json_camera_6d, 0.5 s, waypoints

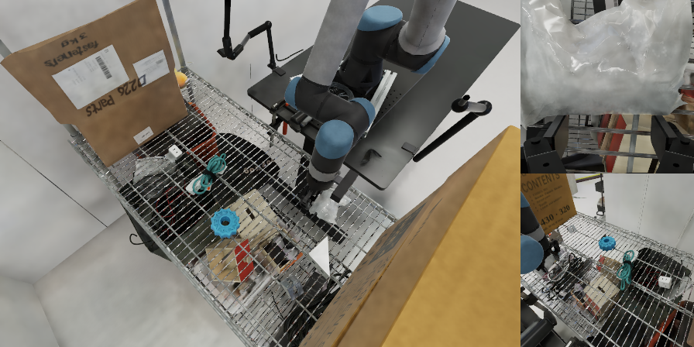R 160 73 850, -1 53 85, -63 66 -42, 60. Camera 781, 0 -53 -85
{"arm": {"position": [0.160, 0.073, 0.850], "rotation": [0.779, 0.533, -0.331, -0.627, 0.657, -0.418], "gripper": 0.060}}

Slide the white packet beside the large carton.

{"arm": {"position": [0.187, 0.092, 0.840], "rotation": [0.771, 0.543, -0.334, -0.637, 0.652, -0.410], "gripper": 0.060}}
